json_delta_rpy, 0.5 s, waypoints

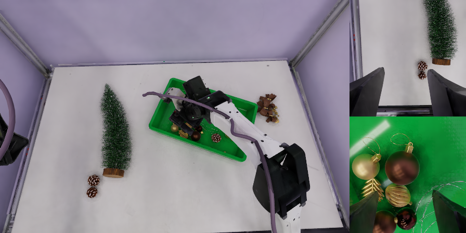R 455 -63 40, 25 36 -90, 83 -56 1, 71. L 296 349 358, 71 -1 -71, -3 -100 -1, 58. Camera 153 3 758, 41 -2 -91, -4 -100 0

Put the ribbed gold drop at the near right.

{"right": {"position": {"x": -4.3, "y": -1.2, "z": -10.1}, "rotation": {"roll": -0.4, "pitch": 1.1, "yaw": 0.2}, "grip": 0.82}, "left": {"position": {"x": -0.1, "y": 0.0, "z": -0.2}, "rotation": {"roll": 0.0, "pitch": 0.1, "yaw": 0.0}}}
